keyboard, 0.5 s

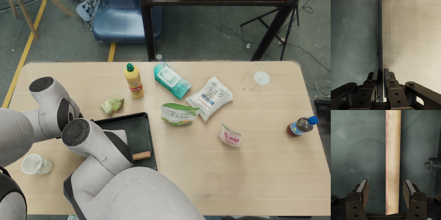R -210 793 148, 1 100 3, 19 3 -98, 45. L -353 850 246, 4 99 -17, -98 0 -19, 6. Camera 893, -2 93 38, 100 2 0

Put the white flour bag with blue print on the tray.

R> d41 r50 w29 q3 z5 L> x6
